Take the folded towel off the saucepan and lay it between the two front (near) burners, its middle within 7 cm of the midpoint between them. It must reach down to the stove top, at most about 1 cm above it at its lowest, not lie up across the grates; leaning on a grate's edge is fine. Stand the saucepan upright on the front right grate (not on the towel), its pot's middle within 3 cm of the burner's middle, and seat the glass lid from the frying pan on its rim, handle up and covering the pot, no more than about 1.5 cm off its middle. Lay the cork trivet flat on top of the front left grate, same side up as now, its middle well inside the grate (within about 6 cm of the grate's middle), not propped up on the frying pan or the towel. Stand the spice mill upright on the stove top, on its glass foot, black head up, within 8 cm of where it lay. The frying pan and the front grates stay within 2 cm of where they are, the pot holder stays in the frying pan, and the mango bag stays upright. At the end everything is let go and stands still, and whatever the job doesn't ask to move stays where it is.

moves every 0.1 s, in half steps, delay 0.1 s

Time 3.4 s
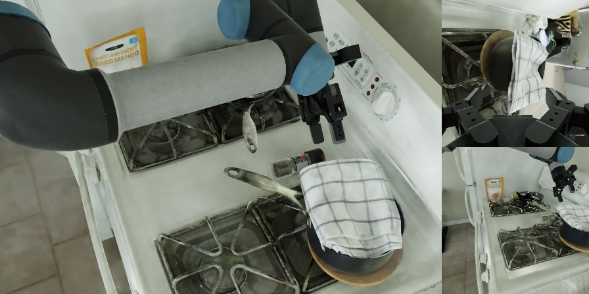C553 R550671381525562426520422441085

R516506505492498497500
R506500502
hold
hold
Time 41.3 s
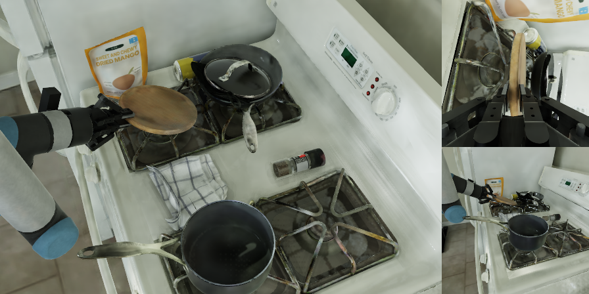C553 R448691416562549561535413534014

R494538494
R494532494
R494532496500500502514
R496534496500500500512
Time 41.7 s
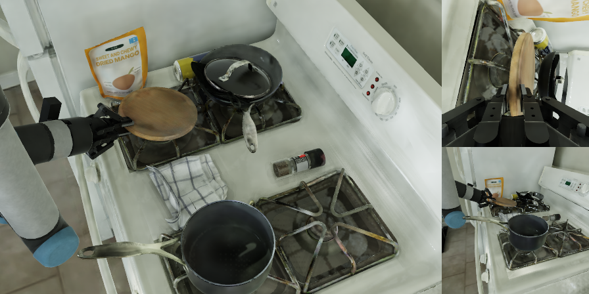C553 R447697415562549561535413534015

R498532496500500500512
R500530498498500500518
R500526500500500500513
R476496476500500500512
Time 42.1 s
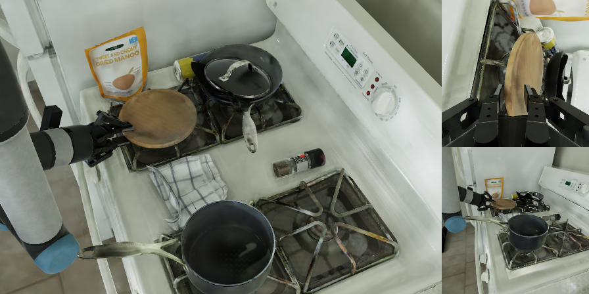C553 R447703414562550561536413535034

R451462450
R474428476490488499500
R515420521480476501500
R544410553474466500500
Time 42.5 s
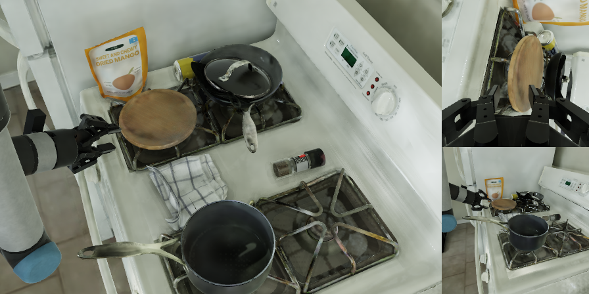C553 R441697409559553561535415540041

R545412551474466500500
R545410549474466498500
R547410549474468498500
R547408551474468498500
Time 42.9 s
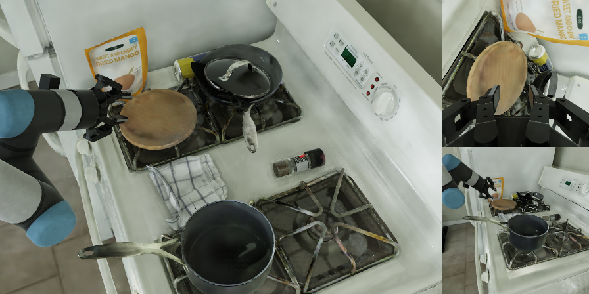C553 R449682419545564562525424560041

R547410551474466498500
R545408549474466498500
R545408549474466498500
R532438532484480499500
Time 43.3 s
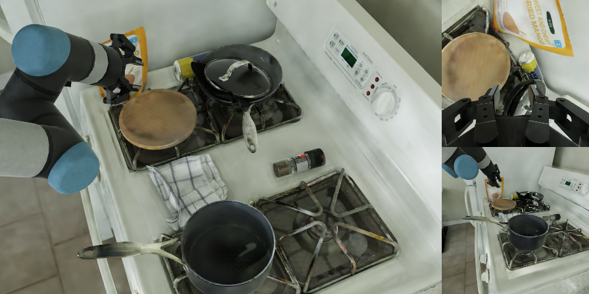C553 R456668428532575558510437577041

R517468515494492500500
R504492500
R502492500
R502492500
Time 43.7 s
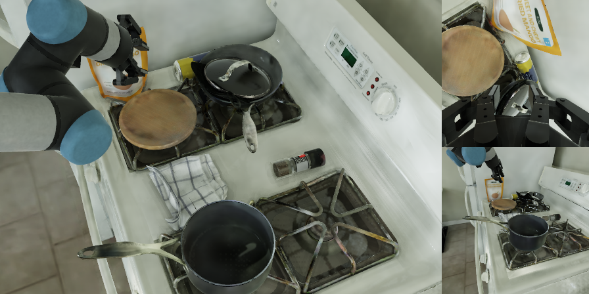C553 R459663431528578556506441580041

R504492500
R502494500
R502494500
R500496500
